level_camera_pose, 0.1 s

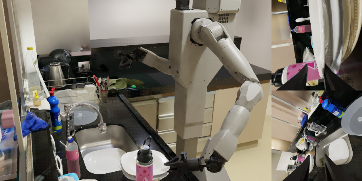R -104 523 1919, -62 25 -74, -20 86 46, 27. L 143 790 1129, -99 13 4, 12 99 -12, 29. Base. Camera 1025, 0 34 94, 100 0 0
R474631730438525426480586546027 L536698532401513504512599488029 B500500500

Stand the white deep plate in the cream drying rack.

L536698532401513504512599488027
